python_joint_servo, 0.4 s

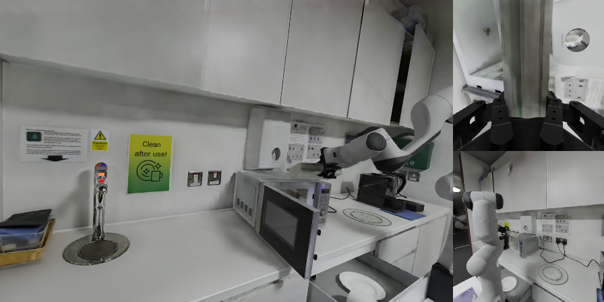R joints -52 -1 111 -124 -70 114 -17, 446 385 343, 82 -32 -47, 44 -16 88, 40. Camera -194 1327 489, 84 -53 -10, -52 -85 10
arm.servo_j([-0.905, -0.024, 1.935, -2.171, -1.220, 1.991, -0.298])
arm.gripper.move(0.040)

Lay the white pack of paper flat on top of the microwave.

arm.servo_j([-1.011, -0.203, 1.884, -2.148, -1.252, 2.236, -0.298])
arm.gripper.move(0.002)
